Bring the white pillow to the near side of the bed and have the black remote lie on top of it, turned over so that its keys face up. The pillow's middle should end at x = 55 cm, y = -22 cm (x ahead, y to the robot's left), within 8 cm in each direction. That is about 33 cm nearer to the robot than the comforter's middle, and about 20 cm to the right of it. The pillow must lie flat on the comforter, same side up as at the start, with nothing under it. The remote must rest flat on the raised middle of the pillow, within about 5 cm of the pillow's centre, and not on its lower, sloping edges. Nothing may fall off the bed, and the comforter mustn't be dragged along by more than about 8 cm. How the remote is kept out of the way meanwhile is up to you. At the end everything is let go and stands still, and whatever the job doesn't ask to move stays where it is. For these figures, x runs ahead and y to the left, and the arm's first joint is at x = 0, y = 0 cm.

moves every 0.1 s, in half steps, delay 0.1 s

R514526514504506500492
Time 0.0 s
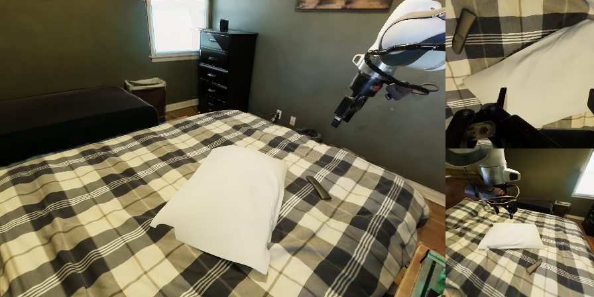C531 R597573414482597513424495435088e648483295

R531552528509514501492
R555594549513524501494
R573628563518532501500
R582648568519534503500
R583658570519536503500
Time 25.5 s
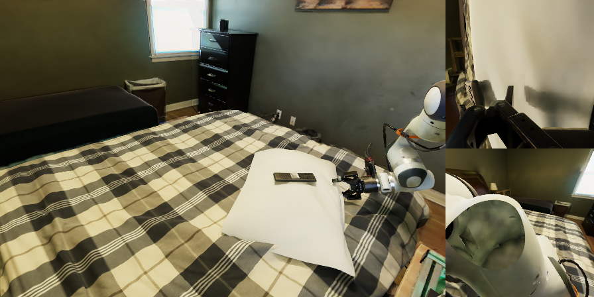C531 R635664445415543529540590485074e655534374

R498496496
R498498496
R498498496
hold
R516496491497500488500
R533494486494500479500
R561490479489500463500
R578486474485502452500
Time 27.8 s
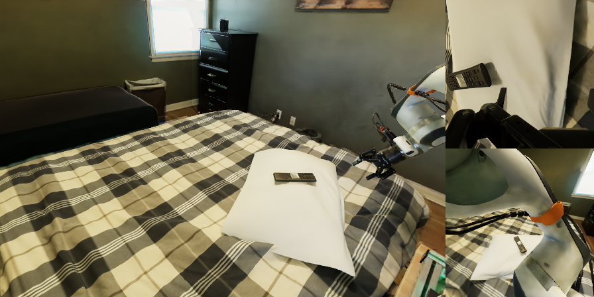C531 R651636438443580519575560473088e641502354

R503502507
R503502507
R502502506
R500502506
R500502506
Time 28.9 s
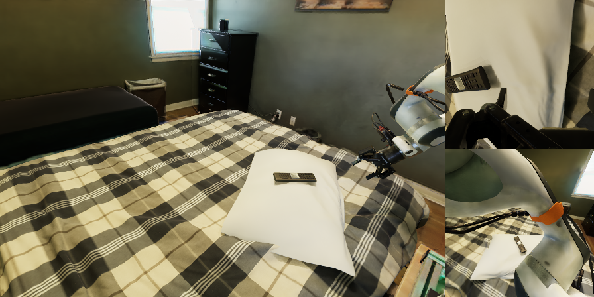C531 R651637439444581519576559473088e640503355

hold
hold
hold
hold
hold
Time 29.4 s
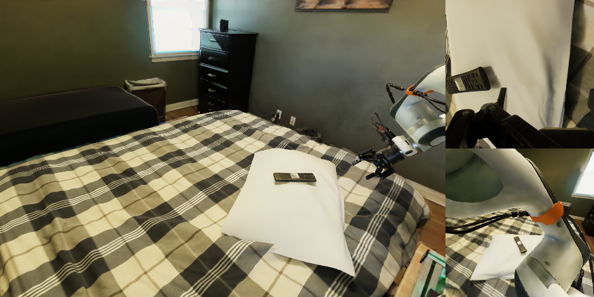C531 R651637439444580520576559473088e640503355

hold
hold
hold
hold
hold
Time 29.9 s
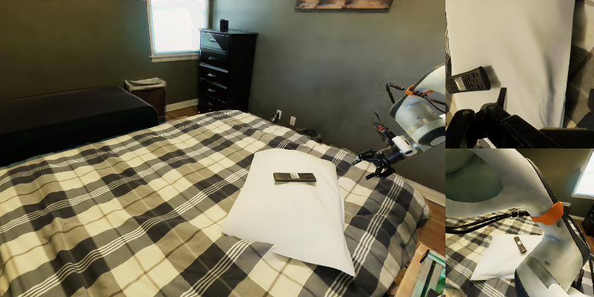C531 R651637439444580519576560473088e640503355

hold
hold
hold
hold
hold
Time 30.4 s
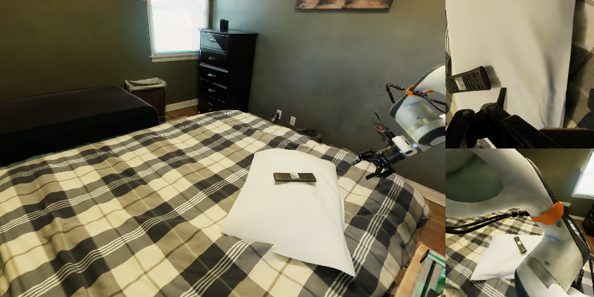C531 R651637439444580519576560473088e640503355

done
